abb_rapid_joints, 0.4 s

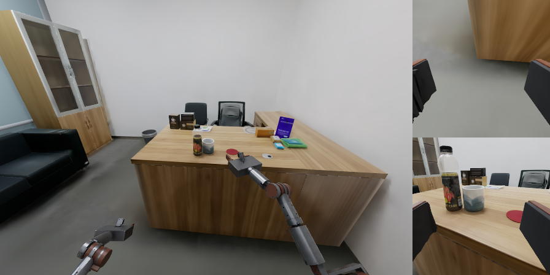R joints -68 88 91 -95 27 29 -20, 825 -158 124, 92 39 0, 39 -92 -1, 72. L joints -81 -90 91 -100 15 45 -19, 666 466 -247, 75 2 -67, 0 -100 -4, 72. Torso joints 310. Base. Camera 139 2 550, 91 0 -41, 0 -100 0
T_ROB_R: MoveAbsJ [-68.2,87.7,91.4,-95.4,27.0,28.7,-20.1], vmax, fine, tool0;
T_ROB_R: g_MoveTo 71.9;
T_ROB_L: MoveAbsJ [-81.2,-89.9,91.2,-100.1,14.6,44.7,-19.1], vmax, fine, tool0;
T_ROB_L: g_MoveTo 71.7;
Set_torso [310.0];
Set_base [0.0,0.0,0.0];

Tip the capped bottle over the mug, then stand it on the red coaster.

Set_base [19.6,0.7,2.1];
